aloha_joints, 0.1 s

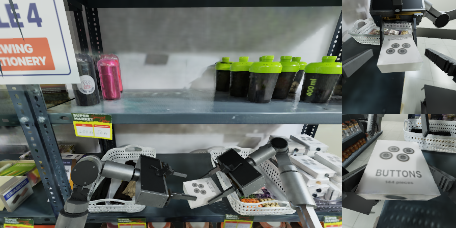R joints 156 -85 -83 -48 66 120 -76, 533 -118 91, -20 86 -47, 98 22 -1, 86. L joints -118 -116 116 -111 -34 94 27, 518 -52 124, 18 -89 -42, -98 -20 0, 91. Torso joints 521. Base. Camera 129 0 516, 94 0 -33, 0 -100 -1
[-2.052, -2.020, 2.027, -1.937, -0.591, 1.633, 0.475, 0.99, 2.730, -1.482, -1.455, -0.834, 1.146, 2.088, -1.327, 0.94, 0.521, 0.000, 0.000, 0.000]

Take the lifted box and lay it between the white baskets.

[-2.049, -2.022, 2.031, -1.929, -0.586, 1.624, 0.475, 1.00, 2.730, -1.482, -1.455, -0.834, 1.146, 2.088, -1.327, 0.50, 0.521, 0.000, 0.000, 0.001]
